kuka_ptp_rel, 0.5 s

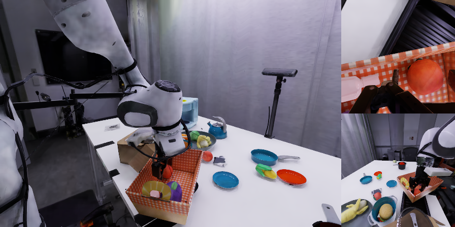R joints -4 -2 10 -157 46 158 27, 412 60 73, 12 28 -95, 87 43 24, 72. Camera 117 -400 446, 56 78 -27, 80 -59 -4

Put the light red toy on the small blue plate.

PTP_REL {A1 -0.24, A2 0.06, A3 0.31, A4 0.05, A5 0.00, A6 0.02, A7 0.05}
GRIP(71.4)
